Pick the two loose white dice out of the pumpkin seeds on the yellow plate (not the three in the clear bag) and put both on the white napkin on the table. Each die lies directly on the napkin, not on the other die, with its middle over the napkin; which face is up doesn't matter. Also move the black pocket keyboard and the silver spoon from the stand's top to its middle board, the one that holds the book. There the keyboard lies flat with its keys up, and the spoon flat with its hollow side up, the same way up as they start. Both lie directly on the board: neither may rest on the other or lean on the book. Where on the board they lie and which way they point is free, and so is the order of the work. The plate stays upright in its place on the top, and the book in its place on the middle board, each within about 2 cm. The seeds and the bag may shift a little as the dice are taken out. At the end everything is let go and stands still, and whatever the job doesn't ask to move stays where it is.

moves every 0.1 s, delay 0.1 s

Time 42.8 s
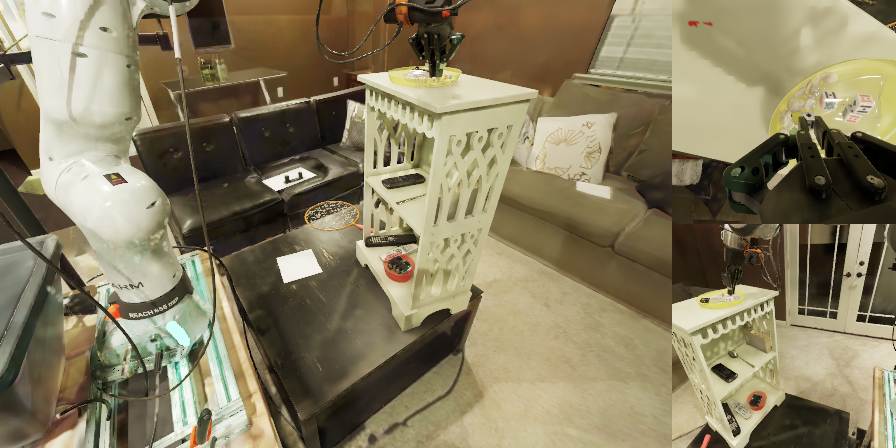C535 R566538452525594523432500573015e446487377

R500509498
R499509498
R499509498
R494499496
R489489495
R483479493
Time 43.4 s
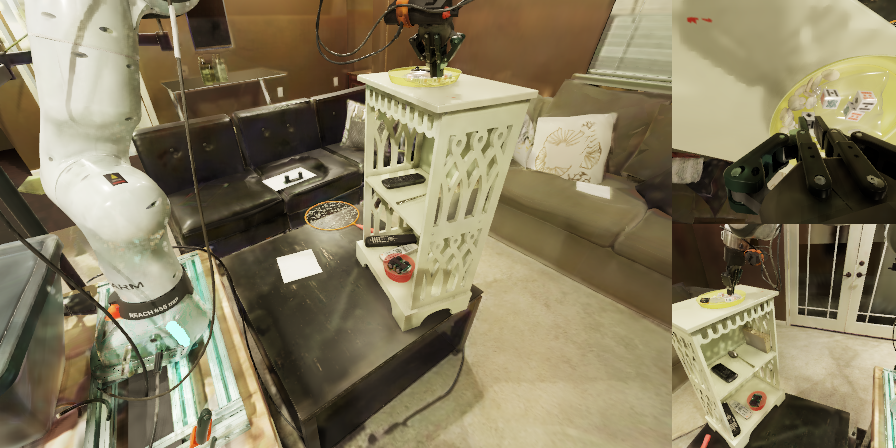C535 R567538452525594524432500573015e446487376

R478468491
R476465491
R476465490
R482475491
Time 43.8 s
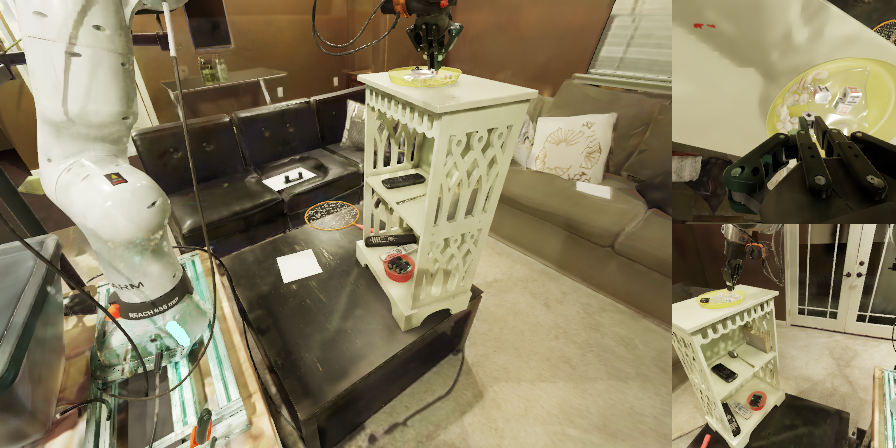C535 R563531451525593526431498572015e444485374

R487484492
R491491494497500500490
R492495495497501500490
R493495495497501499490
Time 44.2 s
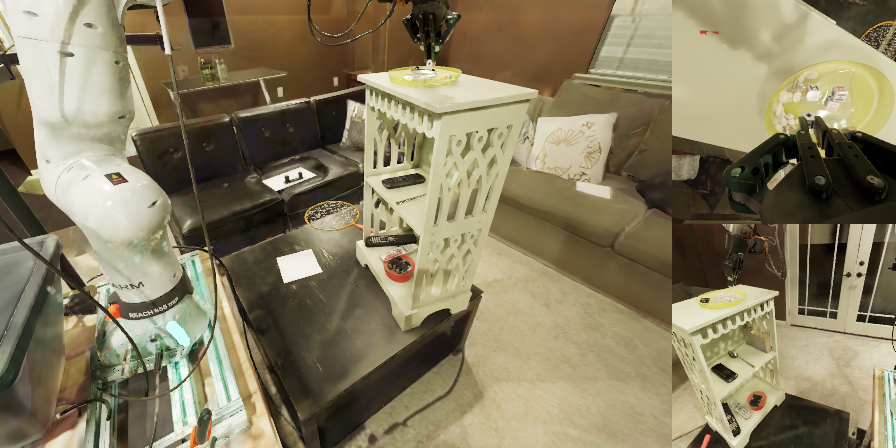C535 R561528451524594525431498572015e443484373

R494494496
R494494497
R496496497
R498499498
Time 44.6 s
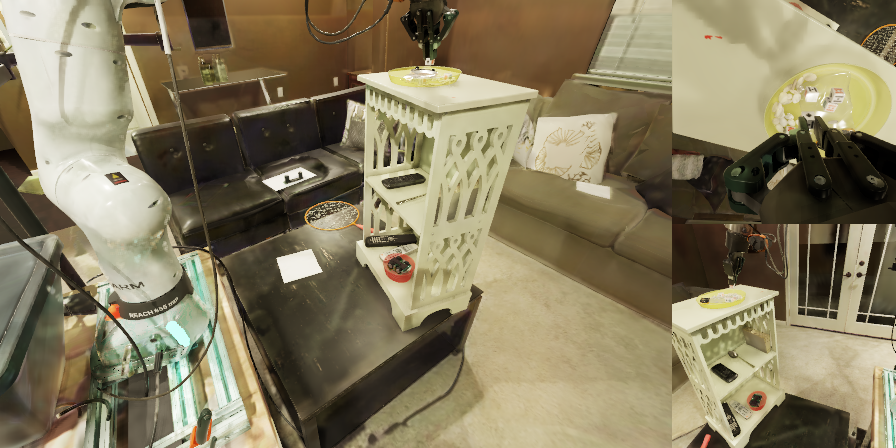C535 R560526450525594523431500573015e442483372

R499502499
R500503500
R500503500
hold
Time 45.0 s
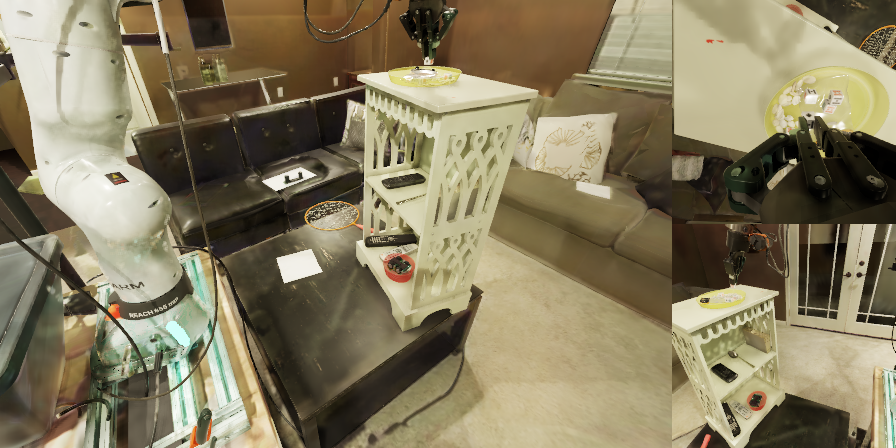C535 R559527449525594523431500573015e442483372

hold
R501499501
R502498501
R502499501
R502499501
R502500501
hold
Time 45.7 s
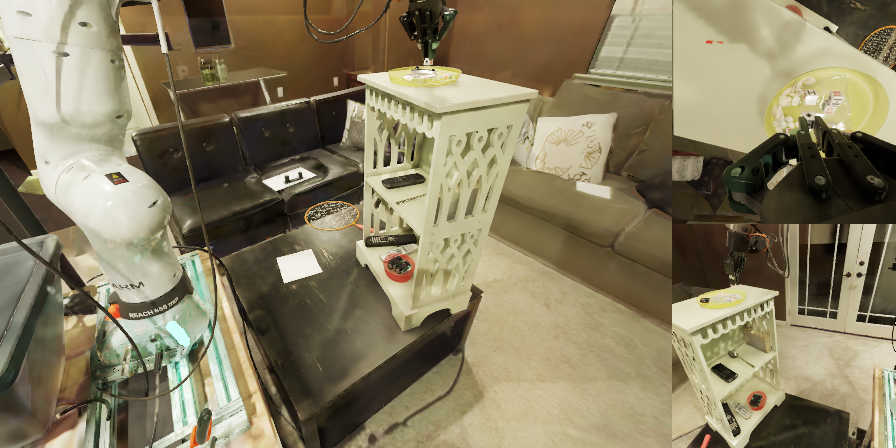C535 R559527449525594523431500573015e442483372

hold
hold
hold
R490500499
R479500497499500501490
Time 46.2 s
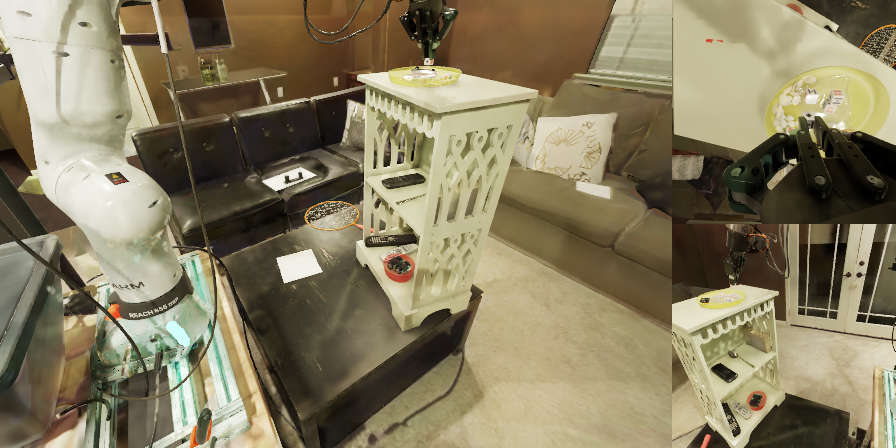C535 R559527450525594523431501573015e440482371

R464500495
R454499493
R448499492500499502490
R445501490
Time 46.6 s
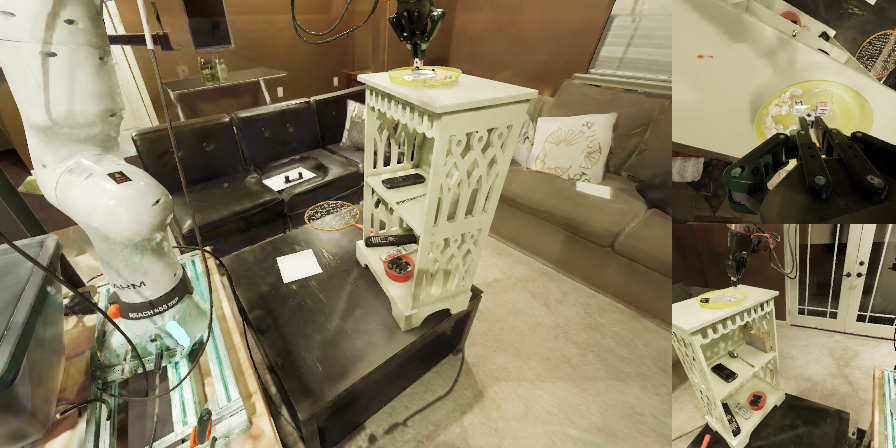C535 R550527450525594522431501573015e436479367

R445506489500500502490
R446510490
R449517492499500502490
R452522494
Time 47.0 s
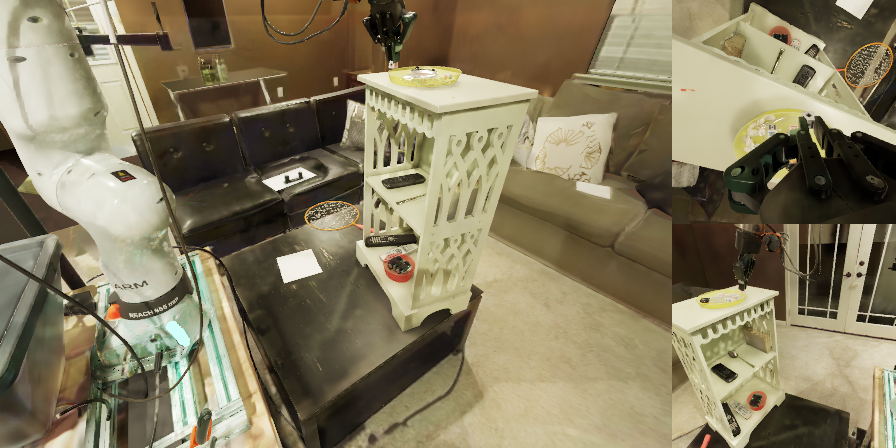C535 R532529449523595521431501572015e427476357

R457529497
R462533499500501502490
R468537500
R473539502499501502490
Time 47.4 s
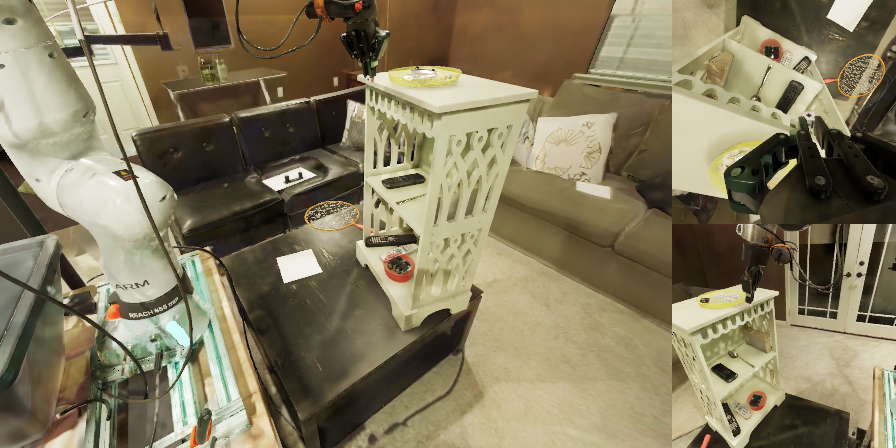C535 R522538450521596520430500572015e423474352

R478541504
R481541505
R483541506
R484541506499501501490
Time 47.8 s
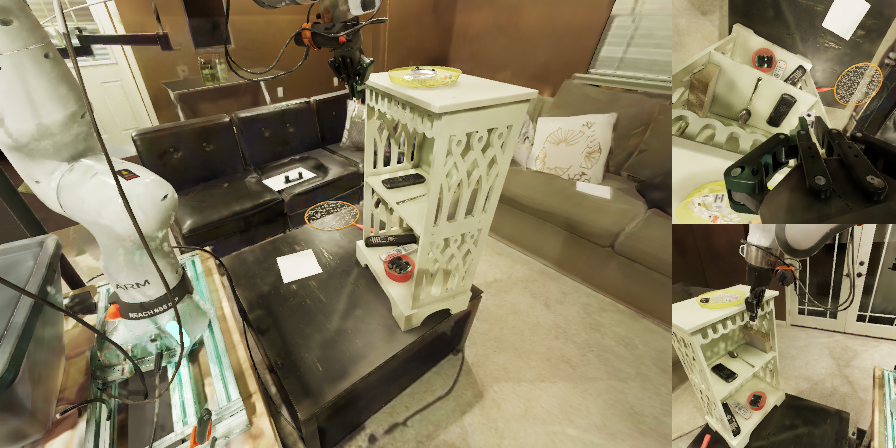C535 R515551453520596519430501572015e422474351

R485541507
R487541508
R488542510499502501490
R489544510
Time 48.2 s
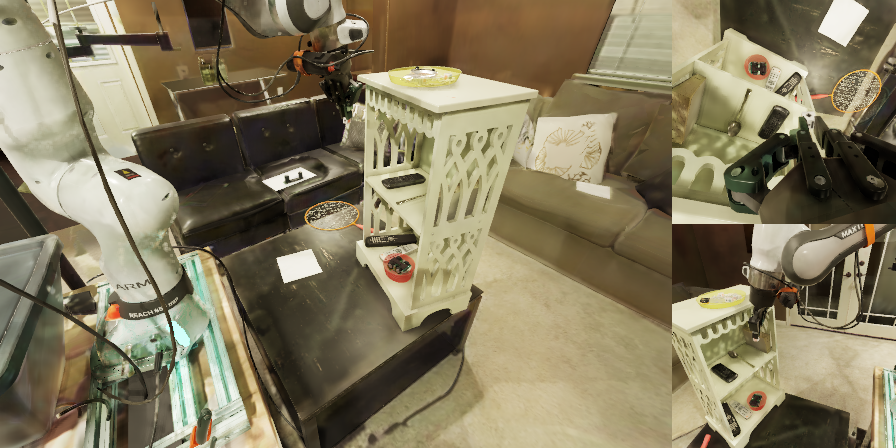C535 R508564455519596518430500571015e422474353

R490544511499502502490
R491544511
R491544512498502502490
R491543513
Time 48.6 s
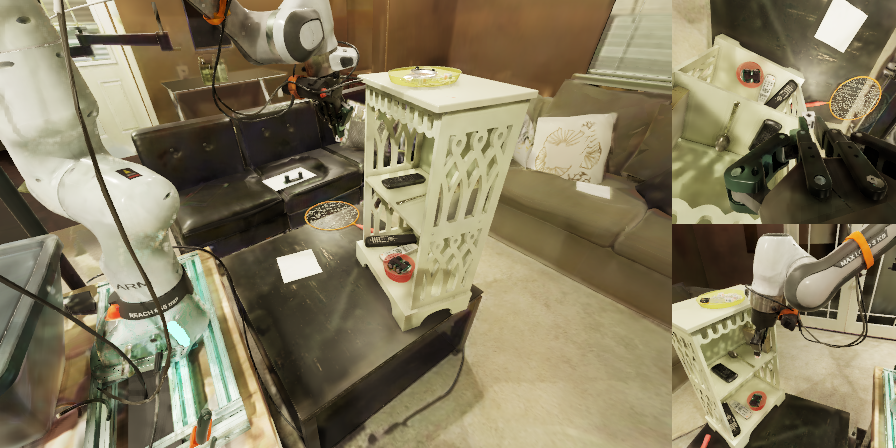C535 R503578458518597517430500571015e424475357

R490544513
R490544513
R491544513499502501490
R491545513498502502490
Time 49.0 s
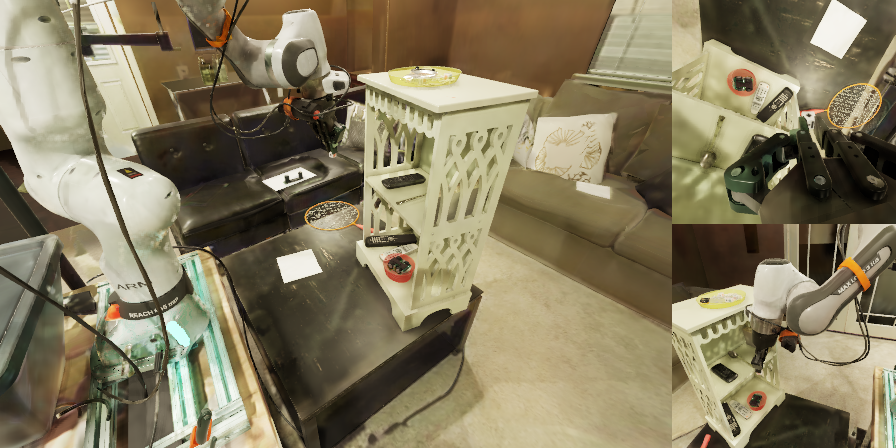C535 R497591462517597517430500571015e426476364

R492545513498502502490
R492545513499502502490
R492545514499503502490
R491546514499503502490
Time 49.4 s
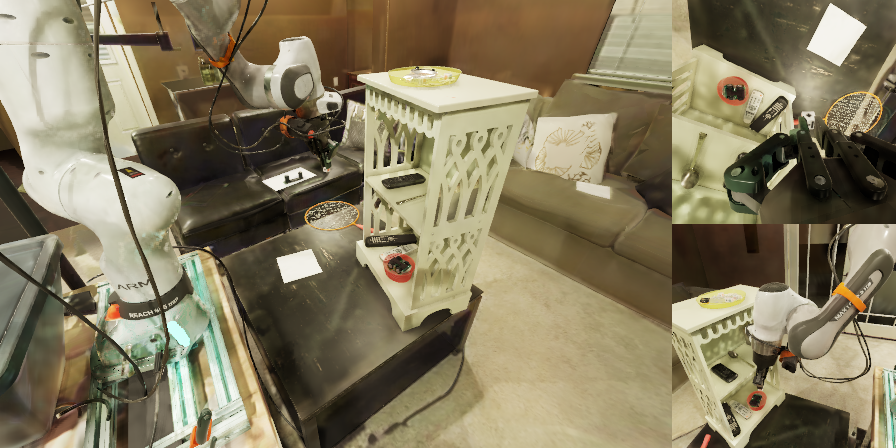C535 R491606465516598515429501571015e429479372

R491546514499503502490
R491547515499503502490
R491547515499503502490
R492547515499503502490
